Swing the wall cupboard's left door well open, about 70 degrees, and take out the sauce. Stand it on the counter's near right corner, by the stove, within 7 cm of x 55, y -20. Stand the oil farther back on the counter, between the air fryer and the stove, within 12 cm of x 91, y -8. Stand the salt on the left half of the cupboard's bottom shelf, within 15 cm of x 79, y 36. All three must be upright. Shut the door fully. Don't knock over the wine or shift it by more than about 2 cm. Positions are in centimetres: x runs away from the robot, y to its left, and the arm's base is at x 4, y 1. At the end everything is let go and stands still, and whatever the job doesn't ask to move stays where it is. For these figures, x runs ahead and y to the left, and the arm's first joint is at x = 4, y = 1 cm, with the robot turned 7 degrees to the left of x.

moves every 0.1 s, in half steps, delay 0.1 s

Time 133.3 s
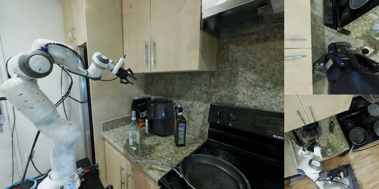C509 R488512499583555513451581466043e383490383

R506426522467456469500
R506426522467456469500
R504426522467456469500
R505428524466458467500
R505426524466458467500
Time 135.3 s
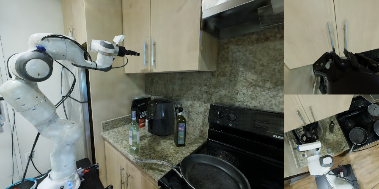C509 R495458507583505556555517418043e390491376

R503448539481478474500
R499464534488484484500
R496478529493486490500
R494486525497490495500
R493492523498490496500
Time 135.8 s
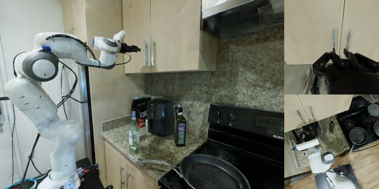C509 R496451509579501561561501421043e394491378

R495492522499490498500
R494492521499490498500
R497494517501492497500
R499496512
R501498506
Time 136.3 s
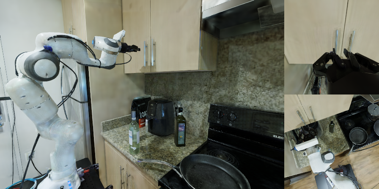C509 R495450511577500564564500423043e395490379

hold
hold
hold
hold
hold
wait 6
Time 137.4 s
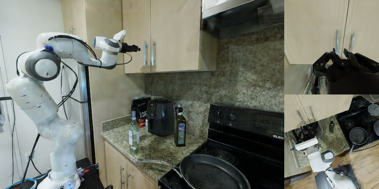C509 R496449512576500565565500424043e395490380

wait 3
R511502514
R526500527
R546498544
R564492558
R573488567
R573486573
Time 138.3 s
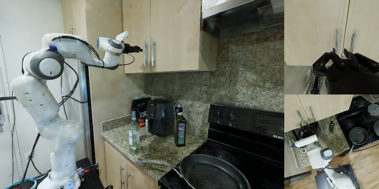C509 R501451516576500565565501424043e397489385

R559486567
R544484559
R528482544499500498484
R516482532499500498484
R509484522499498498479
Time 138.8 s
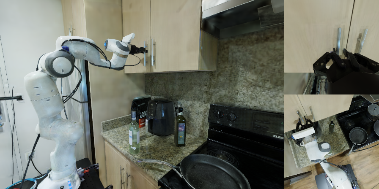C509 R511451524576501565565501424035e402488396

R504486518499498498489
R503490516499500498492
R504490513
R507492510499500498482
R504492509499500498482
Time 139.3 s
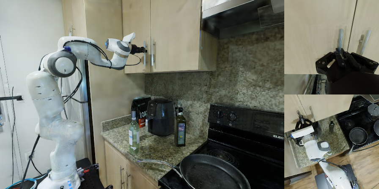C509 R511450526576501565565500424017e403488398

R505494506499502498486
R507494505499502498487
R507494505499502498487
R507494505499502498487
R507494505
R507494505
R507494505
R507494505
R488494493
R471494481
R446494466499504498490
R422494453
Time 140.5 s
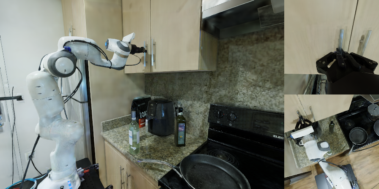C509 R511450526576500565565500424013e403488397

R402494445500506500490
R390494442
R384494445
R380494449502502499490
R378494455
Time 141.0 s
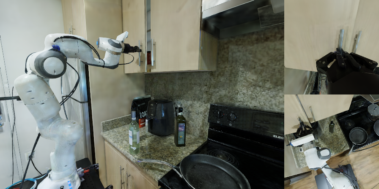C509 R498450518578501563563500422013e396489386

R376494460502502499490
R377494466502502499490
R376494473503502496490
R377494480503502496490
R377494484
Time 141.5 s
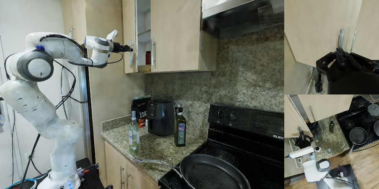C509 R481450511579502561561500421013e388492375

R376494491503502496490
R376494496
R377494502
R377494508504500498490
R380494514
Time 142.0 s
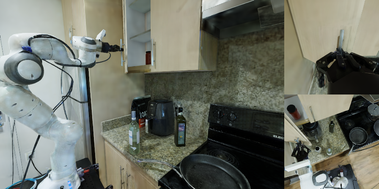C509 R463449508581501558559499419013e382495368

R381494520504500500490
R383494525
R384494532504500500490
R389494536
R393494541
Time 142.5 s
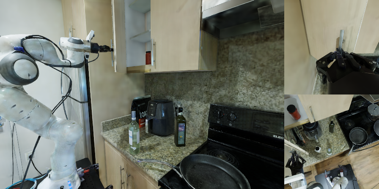C509 R443449509582500557557499418013e377497366

R397494545503500501490
R404496549502502504490
R410496553502504504490
R417496554503504505490
R441496544503504505490
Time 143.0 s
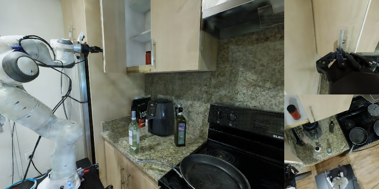C509 R424449515583499557556498417013e374497369

R452496543503504505490
R462496541503504505490
R466496539
R467496538
R476496534
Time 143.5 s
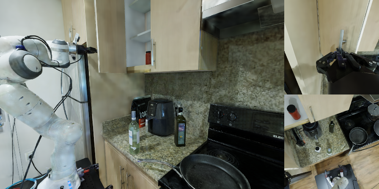C509 R415449520583499555555498417013e373495374

R482496531
R487496528
R489496528
R489496528
R487496528
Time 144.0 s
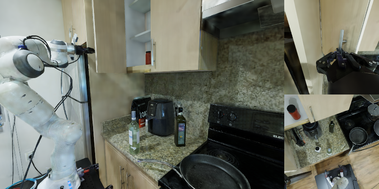C509 R410449522583499555555498417013e373494377

R487496528
R493496526
R499496521502502504514
R504496518502504504515
R508496516502504504514
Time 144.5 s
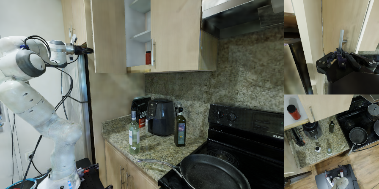C509 R408450524583499556555498417017e373494379

R507490510504504503506
R502482499505504502500
R497480493505504502500
R495486489
R497494493
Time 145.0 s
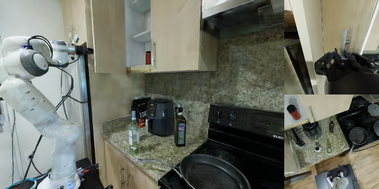C509 R409449527584500555555499416028e373493381

R500500496
R504502498
R504502500
hold
hold
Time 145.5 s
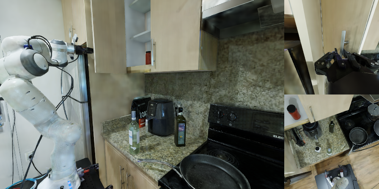C509 R408449526584500554554500416028e373493381

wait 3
R480500485
R461500474
R441500455
R425500441
R437502420
R453508407499496503500
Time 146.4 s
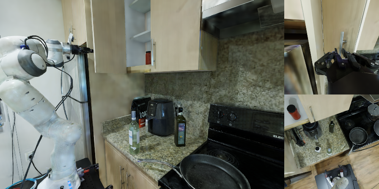C509 R401448522584499554554500416028e372494379

R485514396497496504500
R509520391495494503500
R528524389493494503500
R535526390493494503500
R542526395493492503500
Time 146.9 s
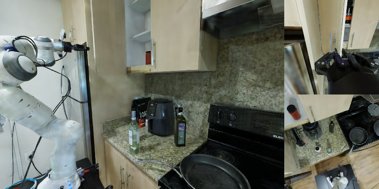C509 R398446505584499554554502416028e372499366

R546528402492490502500
R559528416492488502500
R570530428493486503500
R582530445493486503500
R589532459493486503500
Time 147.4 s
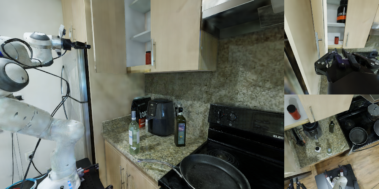C509 R408447489584500555555501416028e376506352

R592530475495486503500
R592528484495488503500
R592526493494488501500
R593524499495488498500
R592522507495488498500
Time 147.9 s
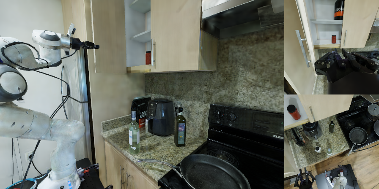C509 R426449484582503557557502418028e380510346

R592522511496488500500
R590522521494490501540
R589520528494490501540
R586520540494490501540
R585520552494492501540
